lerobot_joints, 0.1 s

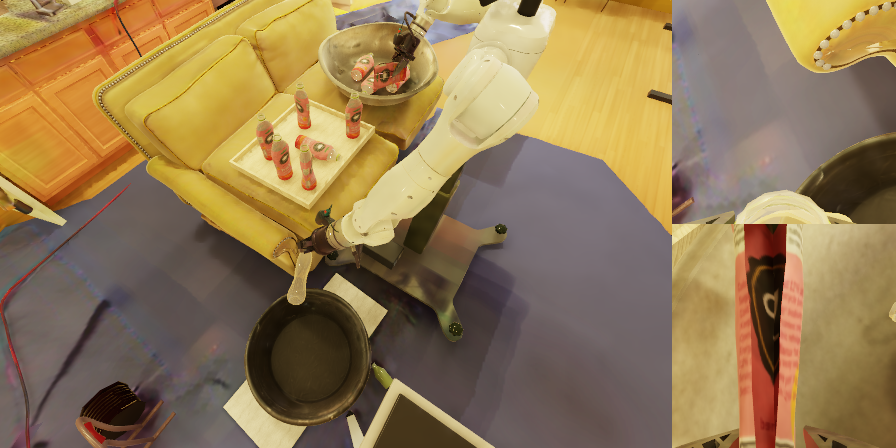R joints -100 -24 99 -105 25 47 66, 376 -268 336, 24 55 -80, 75 -63 -20, 19. L joints 68 32 -1 -99 -53 -19 -1, 242 640 320, 60 17 -78, -45 -73 -51, 29. Camera -50 938 1127, 28 -44 -85, -86 -50 -2
{"right_j1.pos": -99.7, "right_j2.pos": -24.2, "right_j3.pos": 98.9, "right_j4.pos": -104.6, "right_j5.pos": 24.5, "right_j6.pos": 46.7, "right_j7.pos": 66.3, "right_grip.pos": 22, "left_j1.pos": 68.1, "left_j2.pos": 32.4, "left_j3.pos": -1.3, "left_j4.pos": -99.3, "left_j5.pos": -53.4, "left_j6.pos": -19.3, "left_j7.pos": -0.6, "left_grip.pos": 34}

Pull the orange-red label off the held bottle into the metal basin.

{"right_j1.pos": -96.9, "right_j2.pos": -22.5, "right_j3.pos": 94.3, "right_j4.pos": -103.1, "right_j5.pos": 26.4, "right_j6.pos": 46.9, "right_j7.pos": 65.3, "right_grip.pos": 8, "left_j1.pos": 68.2, "left_j2.pos": 29.8, "left_j3.pos": 1.5, "left_j4.pos": -97.5, "left_j5.pos": -51.9, "left_j6.pos": -19.2, "left_j7.pos": 4.5, "left_grip.pos": 22}
